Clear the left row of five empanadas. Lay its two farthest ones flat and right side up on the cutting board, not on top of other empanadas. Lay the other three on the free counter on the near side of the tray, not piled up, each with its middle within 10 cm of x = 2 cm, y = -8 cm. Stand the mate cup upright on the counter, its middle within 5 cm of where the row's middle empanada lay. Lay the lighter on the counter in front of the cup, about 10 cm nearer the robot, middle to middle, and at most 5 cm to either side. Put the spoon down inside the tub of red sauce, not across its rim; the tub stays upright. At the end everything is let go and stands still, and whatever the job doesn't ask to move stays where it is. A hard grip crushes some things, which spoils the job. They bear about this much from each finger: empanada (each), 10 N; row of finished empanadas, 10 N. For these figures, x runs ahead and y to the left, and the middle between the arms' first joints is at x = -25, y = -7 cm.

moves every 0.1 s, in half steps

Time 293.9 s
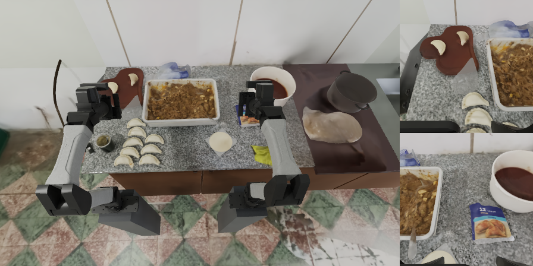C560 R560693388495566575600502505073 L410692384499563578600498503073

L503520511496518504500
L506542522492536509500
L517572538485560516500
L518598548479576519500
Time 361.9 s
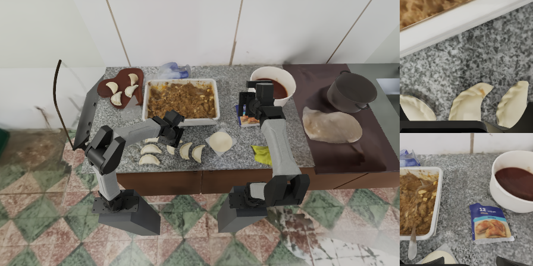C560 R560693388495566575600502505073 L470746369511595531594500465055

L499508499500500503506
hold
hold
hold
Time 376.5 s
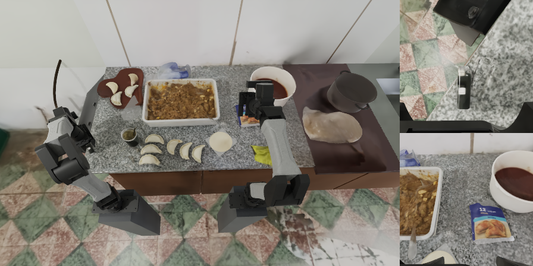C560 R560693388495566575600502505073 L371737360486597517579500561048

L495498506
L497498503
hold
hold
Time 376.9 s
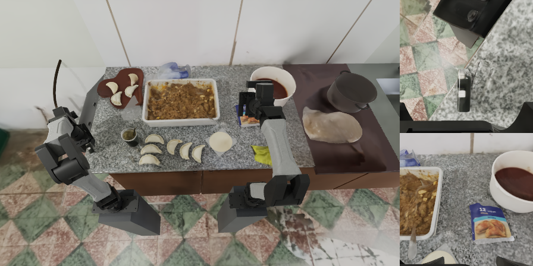C560 R560693388495566575600502505073 L371737361485597519580500561048

hold
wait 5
L488512513500504500500
L475528526500508500500
L470544535500510500500
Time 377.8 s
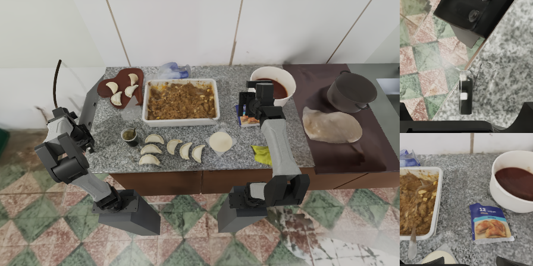C560 R560693388495566575600502505073 L370738361485597519580501560049

L467552541500510500500
L476544538504508501500
L480536533507506504500
L484524529509504503500
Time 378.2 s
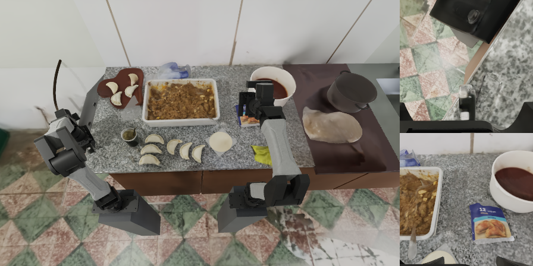C560 R560693388495566575600502505073 L367746364486598517582502557049

L489522520504502501500
L496520510501502499493
L502518504500502497493
L503514503500502497493
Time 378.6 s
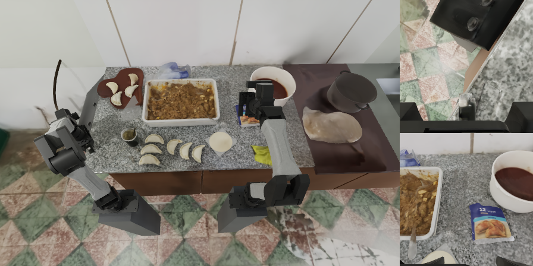C560 R560693388495566575600502505073 L365747366484597520582501557038

L503512503498502496487
L503512503498502496493
L503512503497502497487
L503510503497502497487
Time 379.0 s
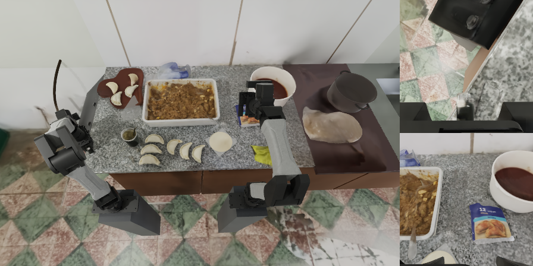C560 R560693388495566575600502505073 L365748366485597520582501557028

L500504503499500499487
L502502504500500500487
L502502504500500500493
L502502504500500500493
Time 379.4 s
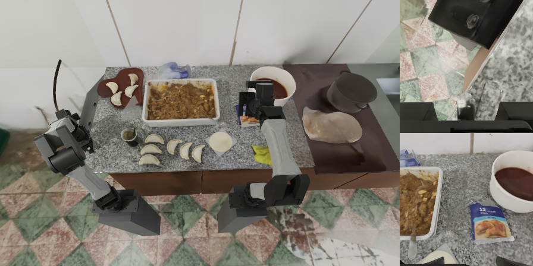C560 R560693388495566575600502505073 L365748366485597519582501557021

L500502503500500500493
hold
L500480500
L501456501
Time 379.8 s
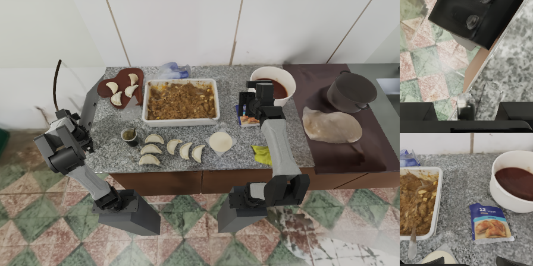C560 R560693388495566575600502505073 L365748366486597519582501557021

L500440500
L500428500
L503442494
L505456491
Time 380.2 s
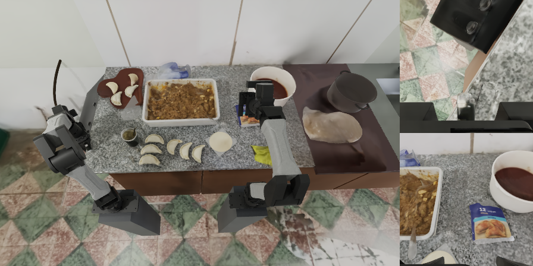C560 R560693388495566575600502505073 L364743368486597518583501556021

L507466490
L504470493
L501468496
L501468499506500503490
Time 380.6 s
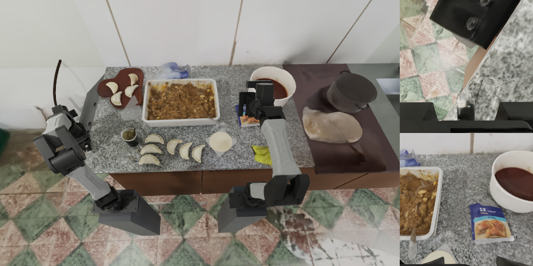C560 R560693388495566575600502505073 L365742366487598517583501556021

L500472500506500503490
L499482501
L499494501
hold
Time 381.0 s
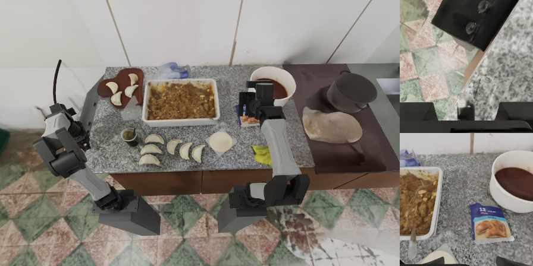C560 R560693388495566575600502505073 L365739367486597520583501556021

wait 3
L525502494500486500490
L551502487500472500490
L591502473499444501490
L621504465499424501490
